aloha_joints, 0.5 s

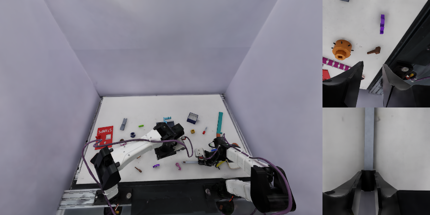R joints -1 75 26 -41 -43 -88, 162 -215 18, 2 69 -72, 100 -3 0, 20. L joints -58 106 96 -81 2 16, 172 48 160, -2 -1 -100, -96 -28 2, 32. Camera -55 41 878, 62 -2 -79, -4 -100 0
[-1.011, 1.842, 1.678, -1.409, 0.029, 0.282, 0.34, -0.010, 1.306, 0.459, -0.714, -0.753, -1.538, 0.21]

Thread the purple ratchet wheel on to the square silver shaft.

[-1.056, 1.787, 1.297, -1.145, -0.002, 0.252, 0.33, -0.009, 1.302, 0.461, -0.726, -0.744, -1.536, 0.09]
